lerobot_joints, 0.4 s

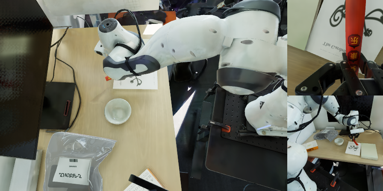R joints 18 50 -27 -91 27 135 -57, 683 -56 93, -2 -3 -100, -59 81 -1, 24. Camera 451 376 950, 10 -37 -93, -97 -25 0
{"j1.pos": 18.4, "j2.pos": 50.0, "j3.pos": -26.9, "j4.pos": -91.1, "j5.pos": 26.5, "j6.pos": 134.5, "j7.pos": -56.7, "grip.pos": 28}

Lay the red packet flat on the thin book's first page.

{"j1.pos": 13.1, "j2.pos": 51.9, "j3.pos": -26.8, "j4.pos": -89.6, "j5.pos": 30.0, "j6.pos": 135.6, "j7.pos": -56.9, "grip.pos": 0}
